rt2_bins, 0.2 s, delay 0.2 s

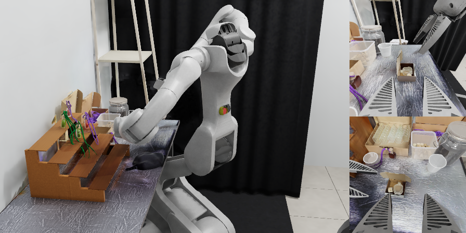R 176 -56 107, 40 33 -86, 64 -76 1, 82. L 135 79 63, 48 -74 -47, -83 -55 2, 72. Base. Camera -1224 1324 831, 63 -69 -34, -74 -67 0

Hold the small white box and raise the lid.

0 129 138 126 132 121 122 0 135 116 119 128 128 126 68 128 128 128
